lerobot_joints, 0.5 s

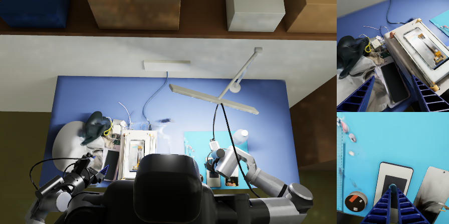R joints -11 -64 43 -127 -40 71 -48, 205 -258 45, 13 7 -99, 26 -97 -3, 13. L joints 64 52 18 -144 80 25 131, 192 278 190, 63 -39 -67, -51 -86 2, 73. Camera 50 -23 1340, 32 0 -95, 2 -100 0
{"right_j1.pos": -11.0, "right_j2.pos": -64.5, "right_j3.pos": 43.2, "right_j4.pos": -126.7, "right_j5.pos": -40.3, "right_j6.pos": 71.2, "right_j7.pos": -48.0, "right_grip.pos": 13, "left_j1.pos": 64.4, "left_j2.pos": 52.1, "left_j3.pos": 18.0, "left_j4.pos": -143.5, "left_j5.pos": 80.1, "left_j6.pos": 24.9, "left_j7.pos": 131.4, "left_grip.pos": 70}

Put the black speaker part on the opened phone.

{"right_j1.pos": -11.0, "right_j2.pos": -62.6, "right_j3.pos": 44.5, "right_j4.pos": -123.6, "right_j5.pos": -39.0, "right_j6.pos": 69.6, "right_j7.pos": -49.2, "right_grip.pos": 0, "left_j1.pos": 64.4, "left_j2.pos": 52.1, "left_j3.pos": 18.0, "left_j4.pos": -143.5, "left_j5.pos": 80.1, "left_j6.pos": 24.9, "left_j7.pos": 131.4, "left_grip.pos": 70}
